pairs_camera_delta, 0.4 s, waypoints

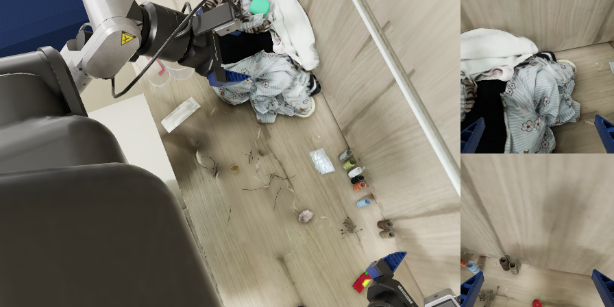R 330 225 642, 66 -29 69, 56 81 -20, 98. L 17 -204 760, 74 2 67, 19 95 -24, 98. Camera 909, 0 -24 -97

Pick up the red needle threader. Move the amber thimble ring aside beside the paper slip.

R: position x=-13 y=+41 z=+87 rotation rx=-2.9 ry=-4.5 rz=-4.4 grip=-27 | L: position x=-3 y=+110 z=+61 rotation rx=-4.3 ry=-21.4 rz=+5.2 grip=-26
